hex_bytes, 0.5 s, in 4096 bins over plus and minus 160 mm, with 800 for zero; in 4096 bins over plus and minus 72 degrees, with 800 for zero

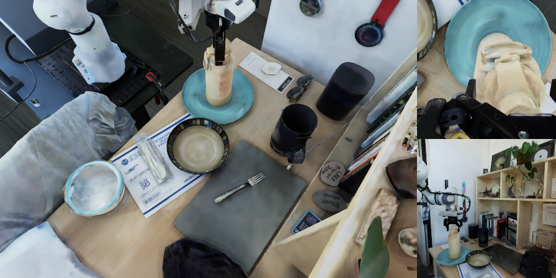R 26 605 598, 0 100 1, -3 -1 100, 88. Camera 826, 0 89 45, 100 1 0

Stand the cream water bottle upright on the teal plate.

8018085D7800800800001
